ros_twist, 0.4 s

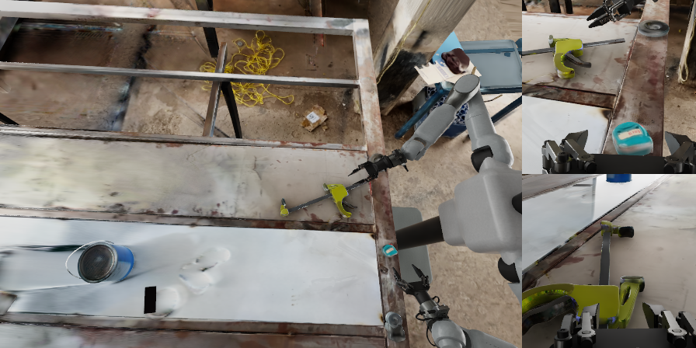R 492 -195 68, 82 38 -42, 42 -91 1, 49. L 324 216 124, 14 -81 -57, -98 -18 0, 85. Camera 928 285 1343, 2 -36 -93, -100 -4 0

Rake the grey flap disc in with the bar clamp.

right_twist: {linear: {x: 0.039, y: -0.109, z: 0.083}, angular: {x: -0.02, y: 0.06, z: -0.01}}
right_gripper: {position: 0.050}
left_twist: {linear: {x: 0.000, y: 0.000, z: 0.000}, angular: {x: 0.00, y: 0.00, z: 0.00}}
left_gripper: {position: 0.086}
